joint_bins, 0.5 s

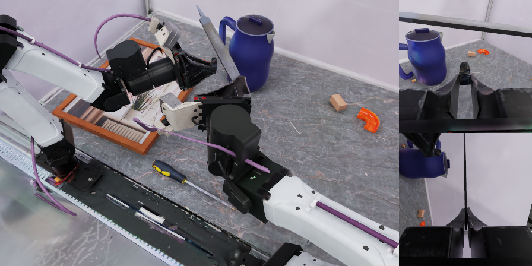R joints 71 55 34 23 41 -91, 223 -68 307, 86 51 2, -1 -1 100, 4. L joints -39 77 28 58 -1 -5, 320 47 230, 78 -61 15, -62 -77 11, 19. Camera -205 -227 716, 54 31 -78, 50 -87 0

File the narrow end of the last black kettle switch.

128 128 128 130 129 128 0 127 134 127 147 126 140 0
